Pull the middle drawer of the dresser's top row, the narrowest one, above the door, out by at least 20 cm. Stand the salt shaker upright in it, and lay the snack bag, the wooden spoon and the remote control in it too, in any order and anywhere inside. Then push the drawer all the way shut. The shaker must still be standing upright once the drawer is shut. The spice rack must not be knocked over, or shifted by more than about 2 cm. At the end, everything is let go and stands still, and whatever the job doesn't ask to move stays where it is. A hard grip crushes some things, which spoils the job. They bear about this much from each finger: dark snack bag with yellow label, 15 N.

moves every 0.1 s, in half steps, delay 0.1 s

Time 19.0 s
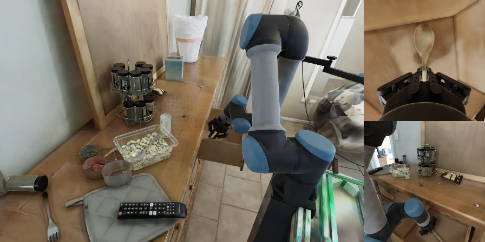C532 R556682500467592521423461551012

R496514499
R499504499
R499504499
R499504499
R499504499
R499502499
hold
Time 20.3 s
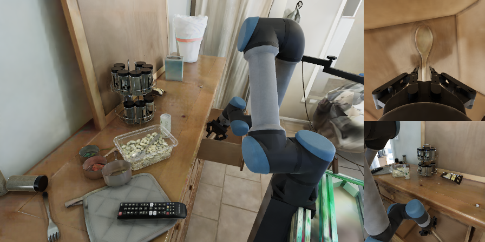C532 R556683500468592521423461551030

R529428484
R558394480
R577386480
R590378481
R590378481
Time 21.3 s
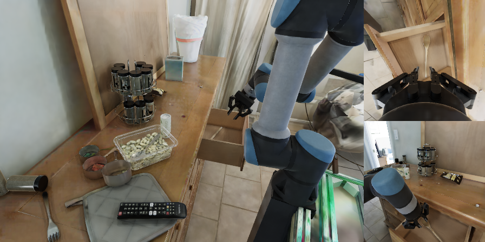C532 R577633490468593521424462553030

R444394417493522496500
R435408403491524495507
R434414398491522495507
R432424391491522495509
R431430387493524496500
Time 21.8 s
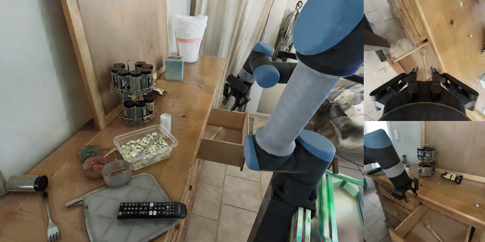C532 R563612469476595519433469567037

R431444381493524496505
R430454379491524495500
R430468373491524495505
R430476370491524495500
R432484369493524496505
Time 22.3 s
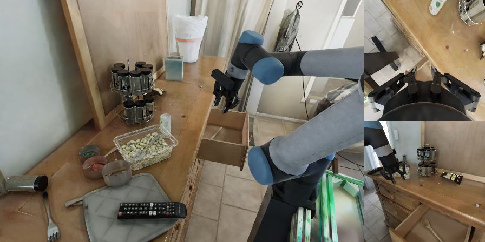C532 R547603441483597517446477581044

R432486369493524496500
R432488369493524496506
R433488367490522496500
R433488367490522496506
R433488367490524496500
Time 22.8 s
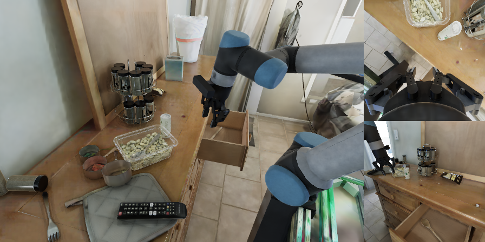C532 R532601411489599512461484591050

R432488369491524495505
R433490370491524495500
R432490369491522495505
R433490367491524495500
R433488367491522495505
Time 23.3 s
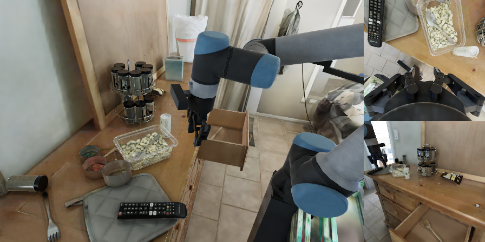C532 R516598381495600507478492597058

R433488367491524495500
R433496367490524496505
R433506367490524496500
R437534374493518496506
R439558381494512497500
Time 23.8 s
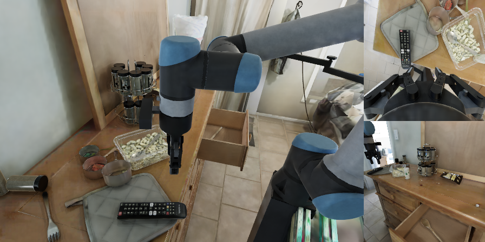C532 R501599352499600501496499600063

R451580404499506499505
R458586419
R479556455
R491524480
hold
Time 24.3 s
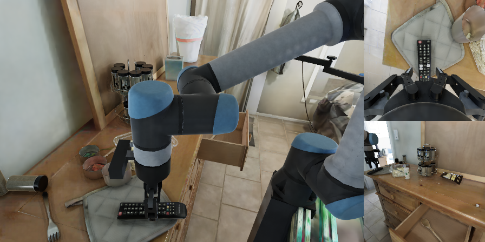C532 R493613336500600501498499600067

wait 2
R496508502499498501500
R492518503499496501500
R494524503500496500495
R499526501500498497495
R501528501500500497490
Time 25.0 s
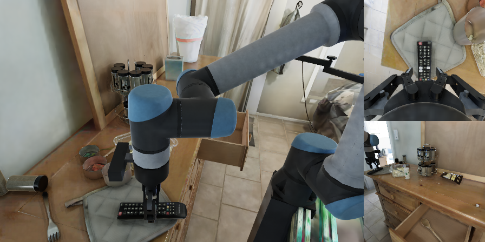C532 R492616336500600500496500600063

R501530501500500500495
R501520501500500500489
R501510501500500500494
R501502501499500499476
R500500503500500500481
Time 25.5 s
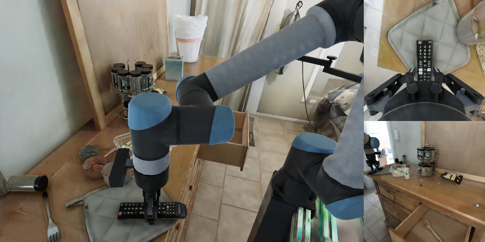C532 R492620336500600500496500600051

R500498503500500500482
R501496501500500500494
R501470501500500500485
R503446503500500500485
R519418512500500500471
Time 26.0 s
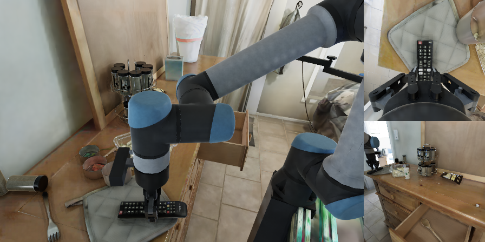C532 R493616337500600500496500600040

R534408522500500500471
R546412530500502500461
R546424530501502501461
R530456520500500503461
R514480511
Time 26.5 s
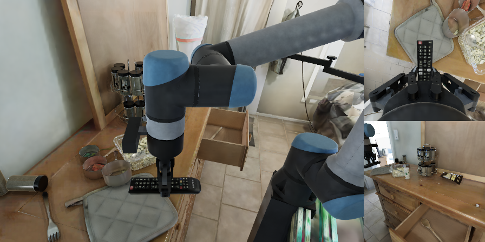C532 R501599341500600500497500600040

hold
hold
hold
R521500533500514500490
R540500565500526500490
R566502604500540500490
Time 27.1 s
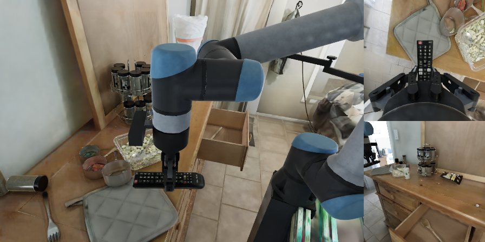C532 R505599347500600500503500600040

R575502618500544500490
R584502629500548500490
R581500630500548500490
R583502631499548499490
R581502630499550499490
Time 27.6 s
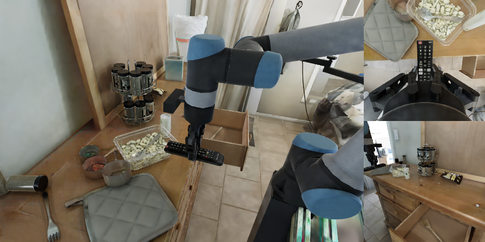C532 R522599375500600500538500592040

R582502628500550500490
R582502628500550500490
R582504628500548500490
R581504630499548499490
R578506630500548500490
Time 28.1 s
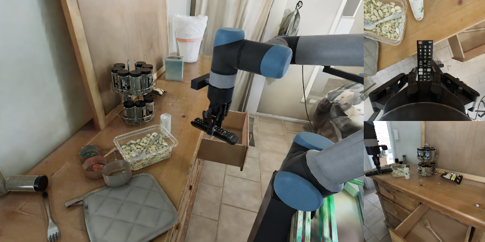C532 R540599404500600500570500571040

R577510631500548500490
R573516633500548500490
R570518635499548499490
R566522637499550499490
R563524637500550500490
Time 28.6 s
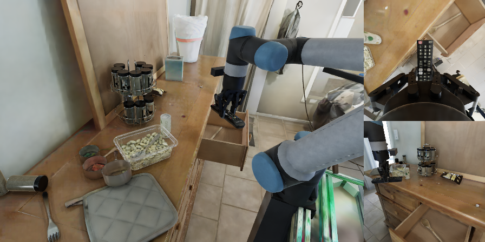C532 R557602435500600500592500539040

R559528639500550500490
R554530640500548500490
R552534643500548500490
R549536643500548500490
R547548639500552500490
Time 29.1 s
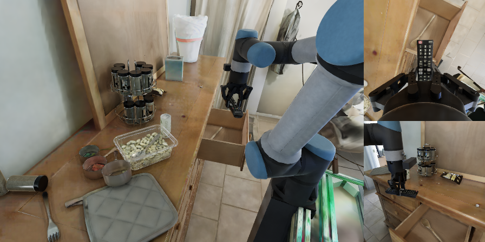C532 R569609466500600500600500502040

R544560633500554500490
R537592604500542500490
R527616579500526500490
R514642535500510500490
R506650511
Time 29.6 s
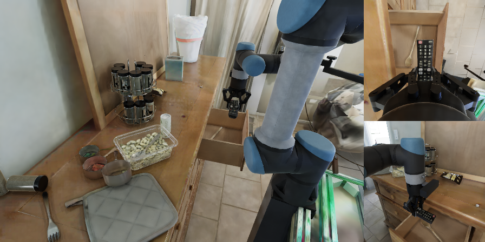C532 R577631488500600500597500474040

R498654490
R497654489
R497654489
R497656489
R497640489
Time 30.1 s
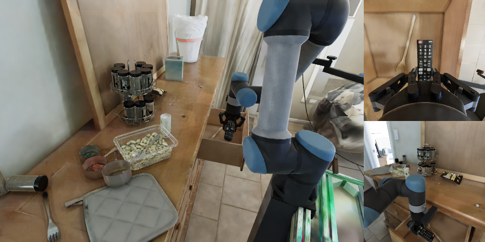C532 R576665486500600500596500474040

R497624489
R498584493
R497556494
R497524497
R497512500
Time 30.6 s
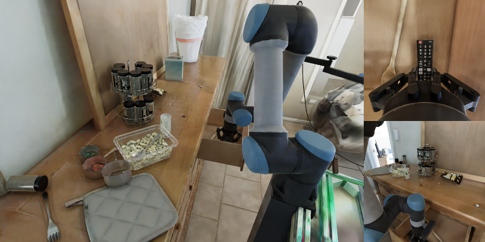C532 R576683485500600500596500474040

hold
hold
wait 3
R499500499500500500516
R499500499500500500516
R500496500500500500516
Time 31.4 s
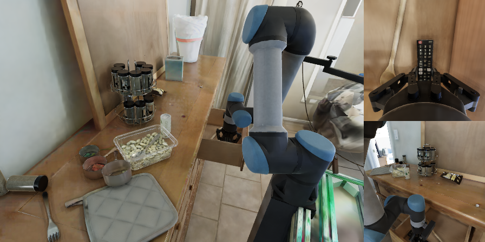C532 R576684485500600500596500474043

R500494500500500500513
R500458500
R500424500
R499380501
R496364502
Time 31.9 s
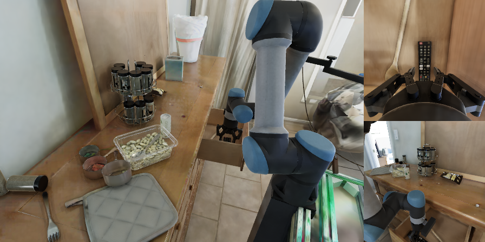C532 R576673485500600499596500474056

R494352503
R493352502
R492352509
R489352514
R485356530503498500500
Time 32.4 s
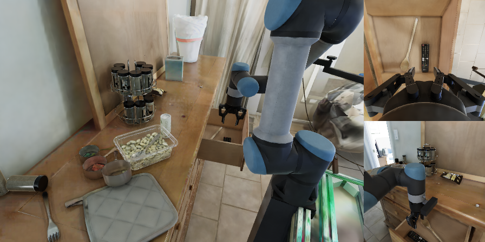C532 R574640486500600499596500474056

R481360540503496500500
R470368555501494499506
R461374562500492500506
R428398558500492500509
R402420553500492500500
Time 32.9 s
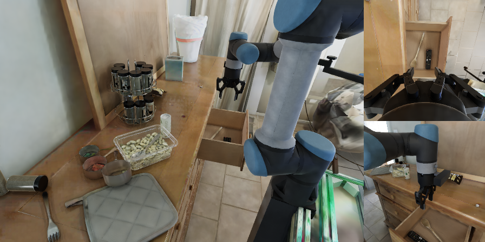C532 R566611498500600500598500478061

R372454539500492500507
R365472532500492500500
R361486525500492500506
R359486526500494500500
R359488526500494500506
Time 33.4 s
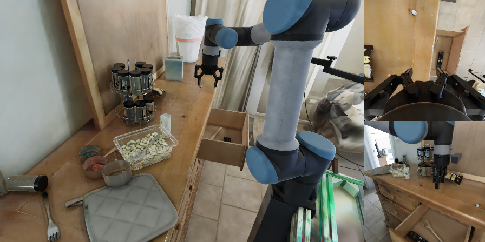C532 R536604506500600500599500484071

R359488526500494500500
R359488526500492500506
R359486526500492500500
R359488526500492500505
R359488526500494500500
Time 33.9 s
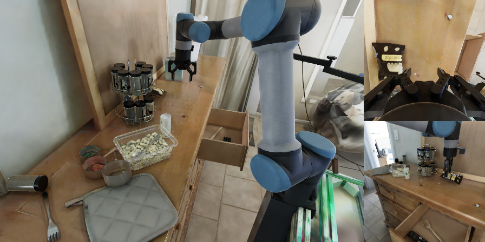C532 R504601512500600500599500490077

R362510526500494500506
R365528526499494499500
R390560523499496499506
R410572519
R454556511
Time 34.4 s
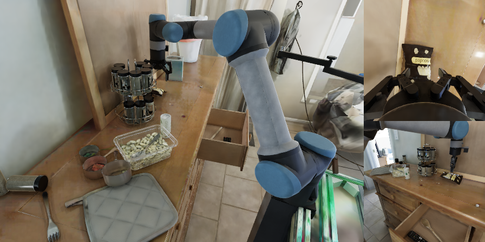C532 R477609517500600500600500493085

R479522505
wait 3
R500508500
R499516499
R500524500500500500488
R501526499500500500488
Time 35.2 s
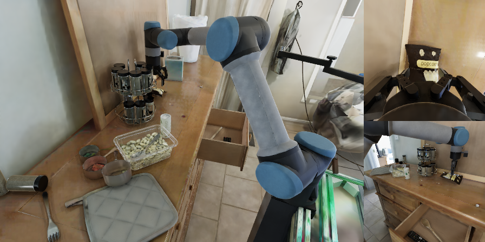C532 R474613518500600500600500493085

R501528499500500500476
R501528499500500500487
R500520500500500500475
R501512499499500499487
R501504499499500499475
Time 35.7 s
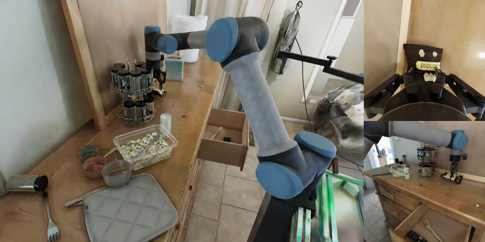C532 R474617518500600500600500493048

R501502499499500499487
R500500500500500500488
R500498500
R503474500
R504450498
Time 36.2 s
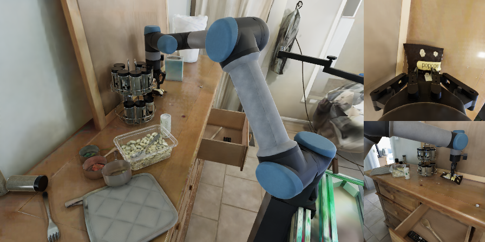C532 R474617518500600500600500493036

R515420495
R527408495
R538408492
R542418493
R530450495
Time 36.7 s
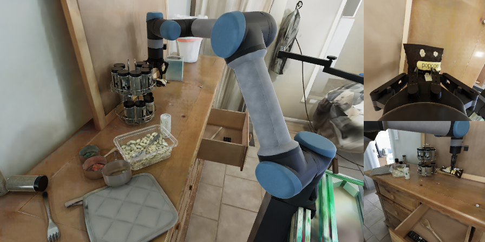C532 R479600516500600499600500493036

R517476500
R504494501
R504496501
R504496501
R503496500
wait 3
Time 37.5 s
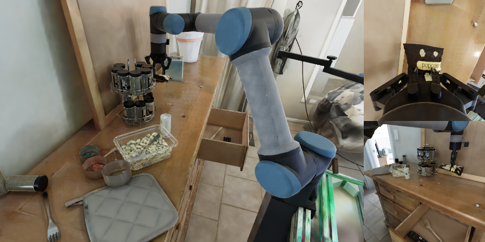C532 R481596516500600500600500493036

hold
R535502503
R571504507500504500500
R615506507500506500500
R630504508500508500500
R643506509500508500500
R643504512500508500500
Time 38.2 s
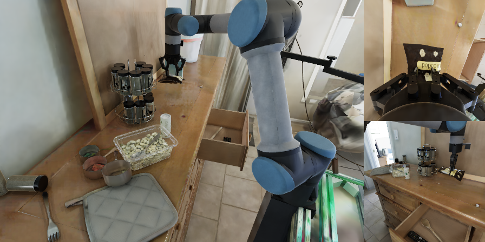C532 R508598517500600500599500488036

R643506512500508500500
R642506511500506500500
R643508509500508500500
R643506509500508500500
R644506508501508501500
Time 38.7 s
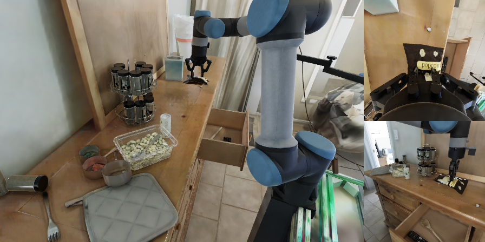C532 R540599519500600499598500482036

R643508506501506501500
R643512501500506500500
R641514496500508500500
R640520489500508500500
R638528488500508500500
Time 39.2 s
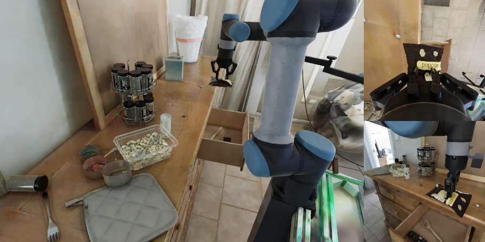C532 R570601519500600500597500477036

R613564489500506500500
R590594492
R544628497
R514638502
R490648502
